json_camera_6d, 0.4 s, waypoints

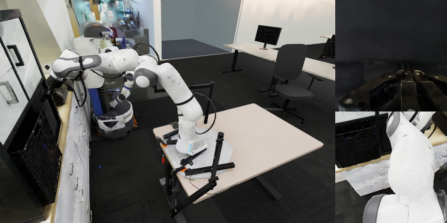R -730 -67 1017, -62 77 16, 40 49 -78, 0. Camera 791, 0 -85 -53
{"arm": {"position": [-0.730, -0.067, 1.017], "rotation": [0.678, 0.413, 0.609, 0.401, 0.486, -0.776], "gripper": 0.000}}

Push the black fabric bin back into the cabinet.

{"arm": {"position": [-0.710, -0.074, 1.019], "rotation": [0.678, 0.410, 0.610, 0.403, 0.487, -0.775], "gripper": 0.000}}
